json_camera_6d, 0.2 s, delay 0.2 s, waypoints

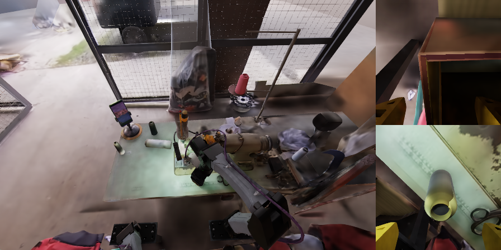R 69 241 721, -8 58 81, 62 -61 50, 70. L -138 726 766, 1 65 76, 18 75 -64, 59. Camera 1196, -2 -64 -77
{"right": {"position": [0.069, 0.241, 0.721], "rotation": [-0.783, -0.539, 0.311, 0.617, -0.608, 0.500], "gripper": 0.070}, "left": {"position": [-0.138, 0.726, 0.766], "rotation": [0.983, -0.148, 0.109, 0.183, 0.749, -0.637], "gripper": 0.059}}

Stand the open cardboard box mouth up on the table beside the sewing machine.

{"right": {"position": [0.070, 0.240, 0.721], "rotation": [-0.781, -0.539, 0.315, 0.620, -0.608, 0.497], "gripper": 0.070}, "left": {"position": [-0.138, 0.725, 0.766], "rotation": [0.984, -0.144, 0.110, 0.181, 0.755, -0.631], "gripper": 0.019}}
